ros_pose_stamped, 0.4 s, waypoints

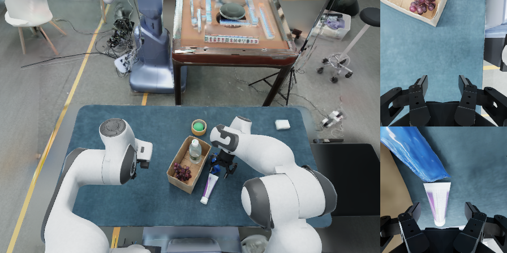R 419 -113 69, -51 24 -83, -34 -94 -6, 69. L 338 256 305, -1 2 -100, -100 -2 1, 49. Camera 71 35 1136, 50 1 -87, 7 -100 3
right_pose: {position: {x: 0.4191, y: -0.1130, z: 0.0691}, orientation: {x: -0.942, y: 0.156, z: 0.285, w: 0.079}}
right_gripper: {position: 0.0689}
left_pose: {position: {x: 0.3376, y: 0.2556, z: 0.3046}, orientation: {x: -0.714, y: 0.701, z: 0.009, w: 0.002}}
left_gripper: {position: 0.0491}

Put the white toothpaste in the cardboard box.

right_pose: {position: {x: 0.4237, y: -0.1096, z: 0.0711}, orientation: {x: -0.942, y: 0.148, z: 0.289, w: 0.091}}
right_gripper: {position: 0.0690}
left_pose: {position: {x: 0.3300, y: 0.2488, z: 0.3062}, orientation: {x: -0.703, y: 0.711, z: 0.001, w: -0.013}}
left_gripper: {position: 0.0490}
